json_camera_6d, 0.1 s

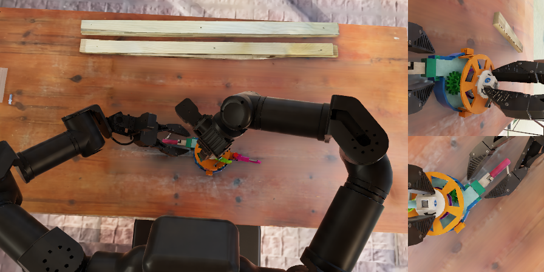R 28 42 1039, 0 22 97, 75 -64 15, 34. L -62 23 1121, 82 21 54, -10 97 -23, 49. Camera 1122, 0 -23 -97
{"right": {"position": [0.028, 0.042, 1.039], "rotation": [-0.659, -0.734, 0.167, 0.752, -0.642, 0.147], "gripper": 0.034}, "left": {"position": [-0.062, 0.023, 1.121], "rotation": [0.570, -0.128, -0.812, -0.103, 0.969, -0.226], "gripper": 0.049}}

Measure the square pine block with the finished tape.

{"right": {"position": [0.028, 0.042, 1.032], "rotation": [-0.660, -0.732, 0.167, 0.751, -0.643, 0.150], "gripper": 0.036}, "left": {"position": [-0.065, 0.022, 1.116], "rotation": [0.569, -0.129, -0.812, -0.103, 0.969, -0.226], "gripper": 0.050}}
